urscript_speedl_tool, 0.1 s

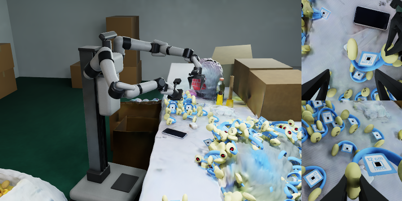R 204 619 1725, 55 61 57, 80 -20 -56, 13. L 294 538 1716, -13 94 -33, -94 -1 34, 63. Camera 820, 0 34 94, 100 0 0

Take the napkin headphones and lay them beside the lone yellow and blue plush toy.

speedl(in_tool([0.000, 0.000, 0.000, 0.00, 0.00, 0.00]), a=5) # right
rq_move(234) # right
speedl(in_tool([0.003, -0.002, -0.006, 0.00, 0.00, 0.00]), a=5) # left
rq_move(75) # left
